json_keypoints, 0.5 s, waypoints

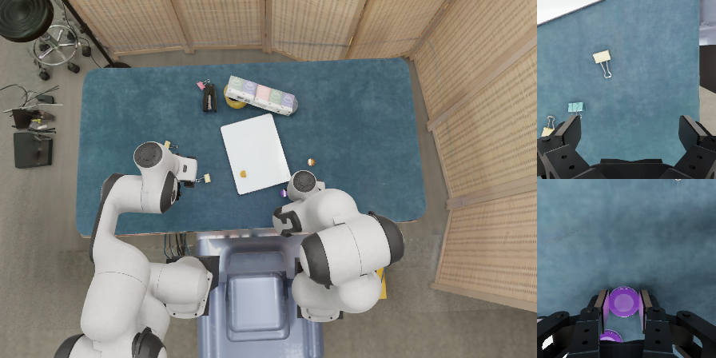R 307 -154 21, 0 0 -100, -100 3 0, 27. L 323 249 240, 0 0 -100, -100 3 0, 85. Camera 101 -50 1427, 19 0 -98, 3 -100 0
{"right": {"points": [307.4, -154.0, 140.8, 330.3, -154.3, 20.7, 283.6, -153.2, 20.9]}, "left": {"points": [323.1, 249.1, 359.5, 270.6, 250.8, 239.6, 375.2, 247.9, 239.4]}}

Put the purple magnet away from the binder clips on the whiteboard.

{"right": {"points": [344.3, -128.6, 174.4, 353.8, -130.2, 54.3, 334.0, -127.5, 54.4]}, "left": {"points": [323.0, 248.4, 358.7, 269.5, 250.4, 239.1, 374.4, 247.8, 238.3]}}
